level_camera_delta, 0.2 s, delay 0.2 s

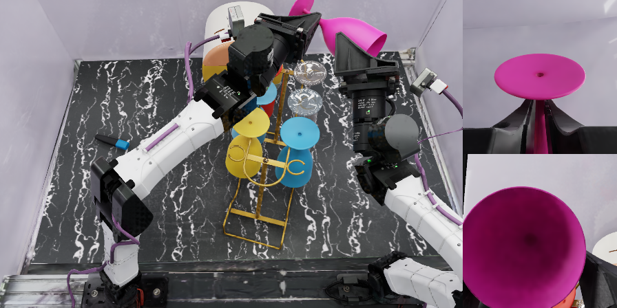R 201 506 523, 3 -45 89, 39 83 41, 88. L 139 494 587, 46 -6 88, -3 -100 -5, 11. Camera 951, -3 86 51, 100 3 0

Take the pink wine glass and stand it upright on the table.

R501499500500500500499 L500500500500500500489
